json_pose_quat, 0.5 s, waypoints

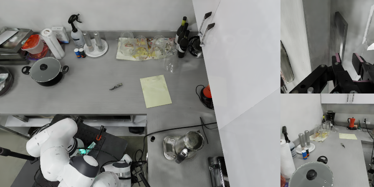R 99 -472 -53, 49 -59 -64, -24 62 -75, 27. Camera -43 -504 1328, 42 16 -89, 35 -93 0
{"arm": {"position": [0.099, -0.472, -0.053], "rotation": [0.186, -0.215, 0.881, -0.379], "gripper": 0.027}}

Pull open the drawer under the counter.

{"arm": {"position": [0.110, -0.501, -0.078], "rotation": [0.186, -0.212, 0.876, -0.392]}}
